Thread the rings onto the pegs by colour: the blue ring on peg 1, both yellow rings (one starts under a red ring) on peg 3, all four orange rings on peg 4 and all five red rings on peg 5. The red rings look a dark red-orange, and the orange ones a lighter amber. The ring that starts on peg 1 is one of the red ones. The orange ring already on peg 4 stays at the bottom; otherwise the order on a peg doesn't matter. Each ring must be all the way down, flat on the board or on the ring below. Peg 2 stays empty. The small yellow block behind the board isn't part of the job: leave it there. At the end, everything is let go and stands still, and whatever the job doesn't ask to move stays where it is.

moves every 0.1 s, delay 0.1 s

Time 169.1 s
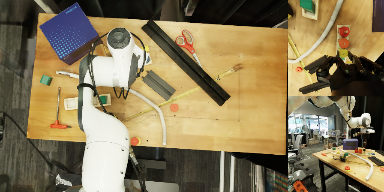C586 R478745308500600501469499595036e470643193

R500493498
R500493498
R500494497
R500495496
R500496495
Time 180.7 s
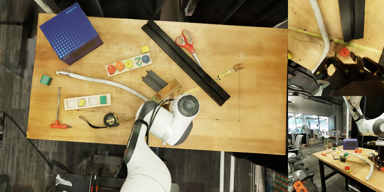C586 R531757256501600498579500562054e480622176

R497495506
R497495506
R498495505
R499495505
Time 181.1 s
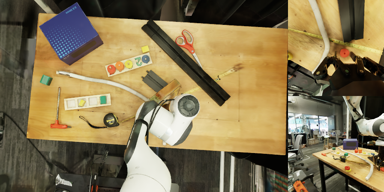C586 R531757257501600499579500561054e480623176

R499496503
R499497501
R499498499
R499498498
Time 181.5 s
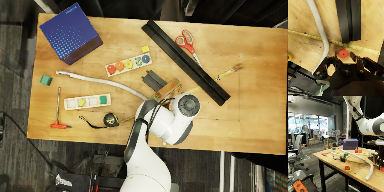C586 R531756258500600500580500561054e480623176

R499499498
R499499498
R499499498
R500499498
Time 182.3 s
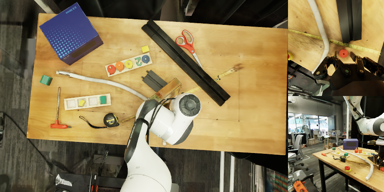C586 R531756258500600499579501561054e480623176

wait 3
R499500500500500500460
R499500500500500500460
R499500500500500500460
R500500500500500499460
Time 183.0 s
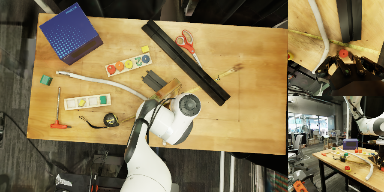C586 R531756258500600499579501561038e480622175

R500500500500500499464
R500500499500500499464
R500500499500500499464
hold
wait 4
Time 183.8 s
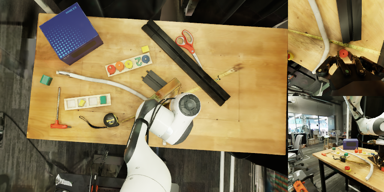C586 R530756258500600499579501561036e480622175

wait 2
R502500499
R502496499
R502492499
R501484499
R500478499
R487472506500493500490
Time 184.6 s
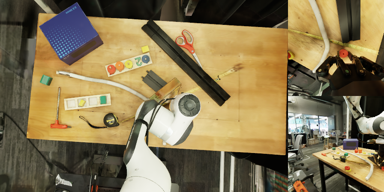C586 R531754258500600500579500561036e480622175

R474469512499485501490
R463472517499481501490
R458476521498479501490
R460481522498480501490
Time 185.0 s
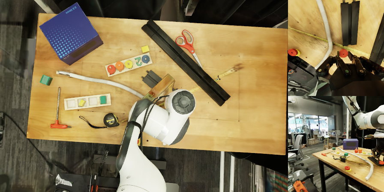C586 R524745262501600501571498570036e477618171

R461486523498480501490
R463488525498480501490
R465489525498481501490
R464490527498481501490
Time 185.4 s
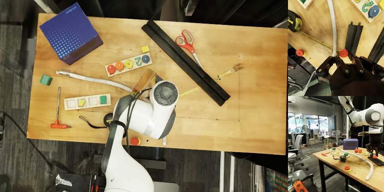C586 R511741268501600501557498582036e474617170

R463491528498481501490
R464493528498481501490
R464496529498481501490
R464498531497480501490
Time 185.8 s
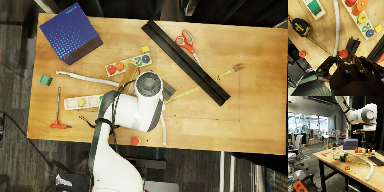C586 R499737275501600502541498591036e471617171

R465501532497481500490
R464503533497481500490
R463505534497481500490
R464505534498481500490
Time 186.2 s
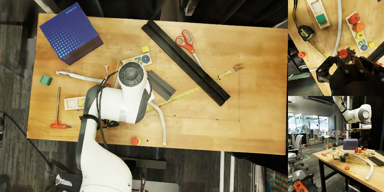C586 R488734281501600502526498596036e469618173

R464506534498480500490
R464507534498480501490
R464507534497481501490
R467509532497482500490
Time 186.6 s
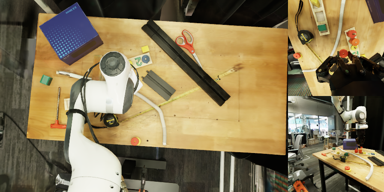C586 R475734289501600502506498600036e466622177

R472510530497483500490
R477511527497485500490
R482511523498487501490
R486510520498489501490
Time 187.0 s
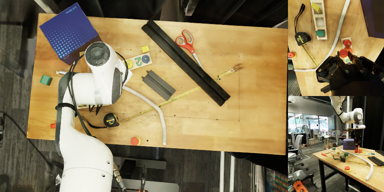C586 R465734295501600502491498600036e464626181

R491509515498492501490
R493508513497492500490
R493509512497491500490
R492509512498490500490
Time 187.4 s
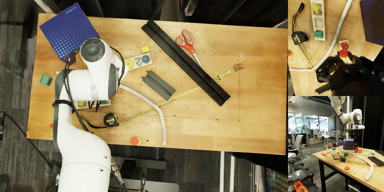C586 R462735298501600502484498599036e463629183

R492510512498489501490
R492510512498489501490
R493510511498490501490
R496509510498493501490
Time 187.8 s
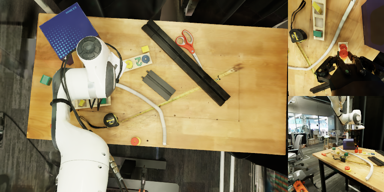C586 R460736300501600502475498597036e463630185

R498508508497495501490
R500507507497497501490
R500507506498498501490
R500507506498498501490
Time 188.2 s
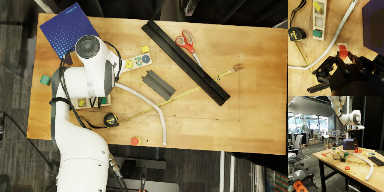C586 R459736300501600502471499596036e462631185

R500507506498498501490
R500506506
R501503507
R501500505
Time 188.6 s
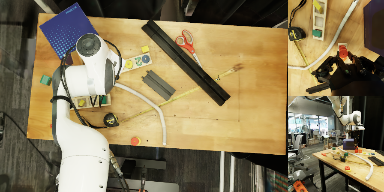C586 R459738300501600500470500595036e462633187

R501498503
R500497501
R499498499
R499499498
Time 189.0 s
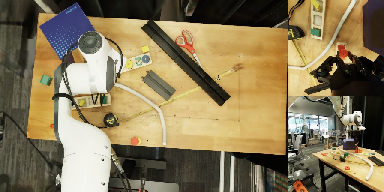C586 R459738302500600500470500595036e463635188

R499500498
R500500498
R500500498
R500500498
R500500498
R500500498
R500500498
R500500498
R500500498
R500500498
R500500498
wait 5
R500499499
hold
hold
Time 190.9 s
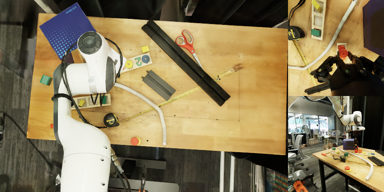C586 R459738302500600499469500595036e463635188

R500501500
hold
R500502501
R500502502
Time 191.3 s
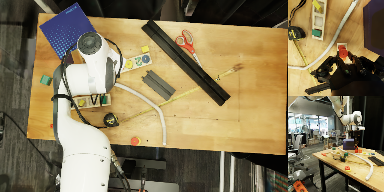C586 R459738301500600499469501595036e463634188

R500502502
R500502502
R501502502
R501502501
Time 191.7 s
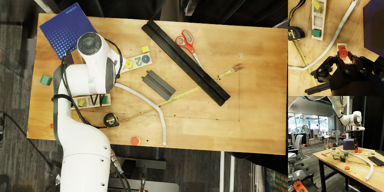C586 R458739301500600500470500595036e463634188

R501502501
R500502501
R500502501
R500502501
R500503501
R500503501
R500503501
R500503501
R500503502
R500503502
R500503502
R500502502
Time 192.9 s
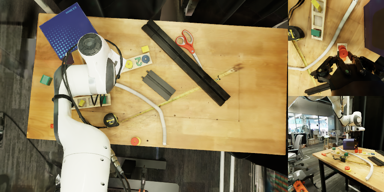C586 R459740301500600500470500595036e463634188

R500501502
R500501502
hold
hold
R500501502
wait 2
R500501501
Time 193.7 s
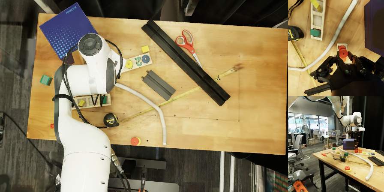C586 R459740301500600500470500595036e463635188

hold
R500501500
hold
R500501500
R500502500
R500502500
R500503500
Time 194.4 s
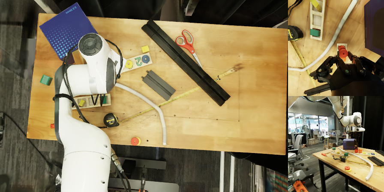C586 R459741302500600500470500595036e463635188

R500503500
R500504500
R500505500
R500506500
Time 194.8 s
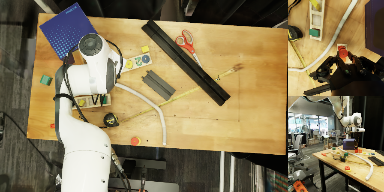C586 R459742302500600500470500595036e463636189

R500508500
R500509500
R501509500
R501508500
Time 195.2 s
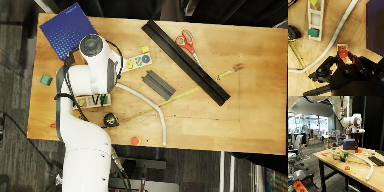C586 R459744302500600500470500595036e463637189

R501506499
R500504499
R500503499
R500503499
R500503499
R500503499
R500503499
R500503499
R500503499
R500501499500500500518
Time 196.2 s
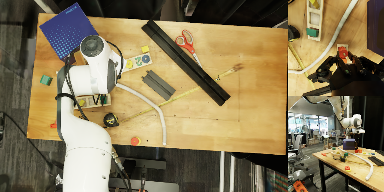C586 R459745302500600500470500595036e463637190

R500499499500500500518
R500485499500500500518
R500470499500500500512
R505465485500495500500
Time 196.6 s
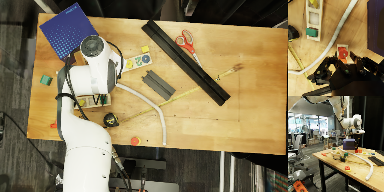C586 R459746302500600500470500595052e463637189

R509464469499491500500
R513467452498486500500
R513474452497488500500
R513480447498486500500
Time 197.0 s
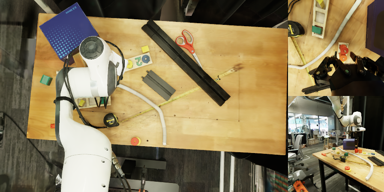C586 R461739299501600501463499593054e464632186

R512484444499485501500
R513487439499483501500
R510488446499486501500
R510488445499486501500
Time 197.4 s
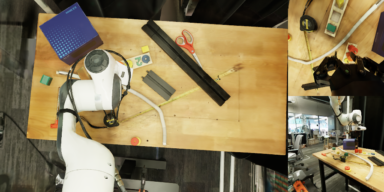C586 R465738288501600500452501588054e465623178

R509488444500485501500
R510490440500483501500
R509489448500486501500
R510490447500486501500
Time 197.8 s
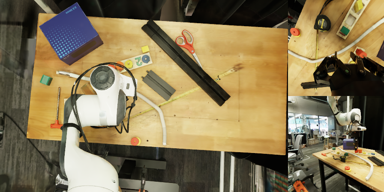C586 R469738276501600500441501581054e467617171

R510490446500485501500
R511492442500483501500
R509492451500486501500
R509492450501486501500
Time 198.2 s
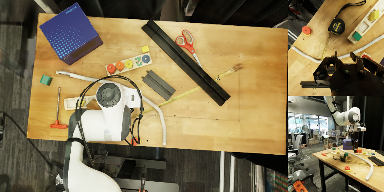C586 R472739266501600499432501573054e468612164

R509493448501485501500
R510494444501483501500
R508493452501486501500
R508493451501486501500
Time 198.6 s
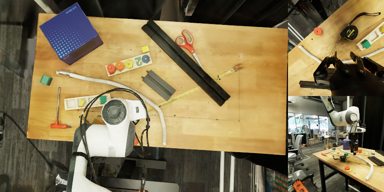C586 R476740254501600499423501564054e469608156

R508494450501485501500
R510496446501484501500
R508495454501487501500
R508495456501487501500
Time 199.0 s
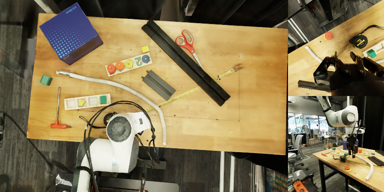C586 R480742242501600499415501552054e469605149

R507495459501487501500
R508495462501488501500
R507495465501489502500
R506494470501491502500
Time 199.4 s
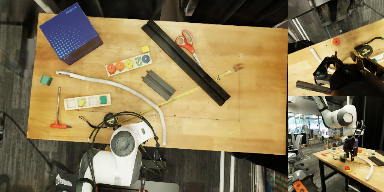C586 R483743231501600499409502541054e469602142

R504493478501493502500
R502493481501493501500
R502494483501492501500
R502495484501492501500
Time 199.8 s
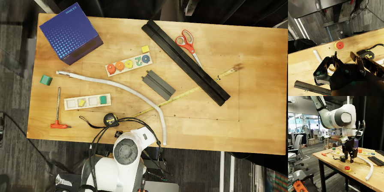C586 R484744226501600499406502534054e468602139

R503495484501491501500
R503495484501491501500
R504495484501491501500
R503494486502493501500
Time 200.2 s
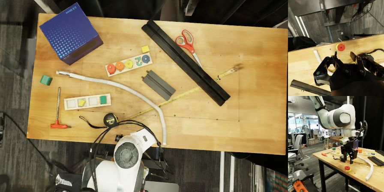C586 R485744223501600499404502526054e468601137

R502493489502495501500
R501492491501497501500
R500492492
R500492493
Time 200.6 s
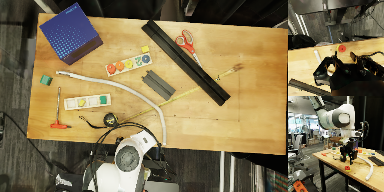C586 R485745221501600499403501522054e468601136

R500493493
R500493494
R500495495
R499497496
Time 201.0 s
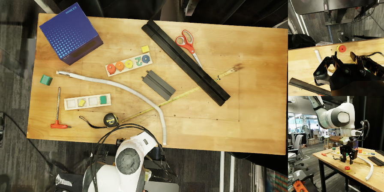C586 R485743220501600500402501521054e468601134

R499499497
hold
hold
hold
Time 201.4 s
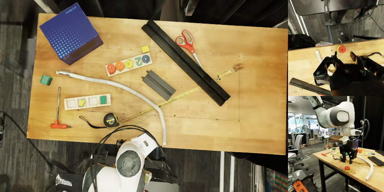C586 R485742219500600500402500521054e468600132

hold
R500501502
R500501502
R500501502
R500501502
R500501502
R500501502
R500501502
R500501502
R500501502
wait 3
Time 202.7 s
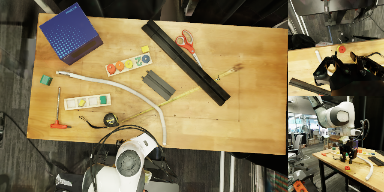C586 R485743219500600500402500521054e468600132

hold
hold
hold
hold
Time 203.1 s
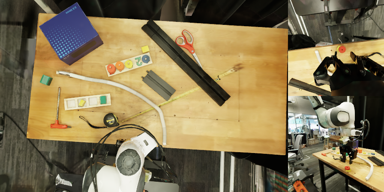C586 R485743220500600500402500521054e468601133

hold
R500508500
R500514500
R500519500
R500520502
R500518503
R500516503
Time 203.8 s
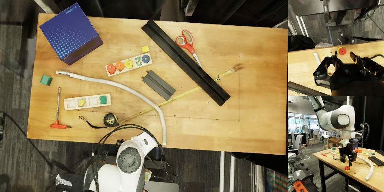C586 R485747219500600498402500521054e469601137

R501513504
R501512504
R501511504
R501511504
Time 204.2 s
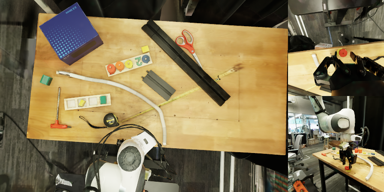C586 R485750219500600497402500521054e469602140

R501508504
R501506504
R501503504
R501502504503501500500
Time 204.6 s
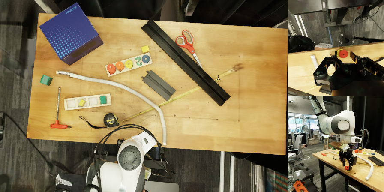C586 R485753219500600497402500521054e470603143

R501501504503501500500
R501501504
R501501502
hold
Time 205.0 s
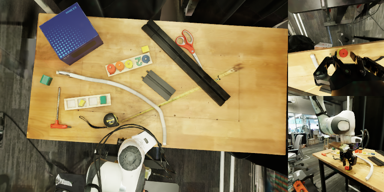C586 R485753220500600499402500522054e470603143

hold
R500500498
R500500497
R500500497
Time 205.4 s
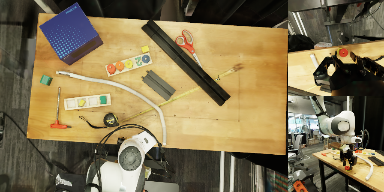C586 R485753220500600500402500522054e470603143

R500500498
hold
hold
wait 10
R500499499500500500460
